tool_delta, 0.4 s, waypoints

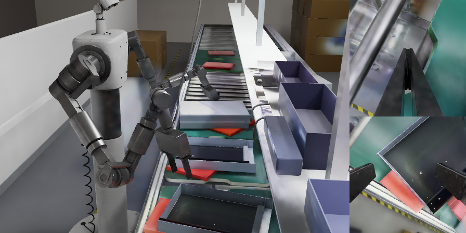R 25 720 1357, 27 96 -1, 53 -16 -83, 94. L 291 863 2546, 46 87 16, 33 1 -95, 0. Camera 872, 0 34 94, 100 0 0

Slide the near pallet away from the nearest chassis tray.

R500500500500500500499 L497519482500498500513
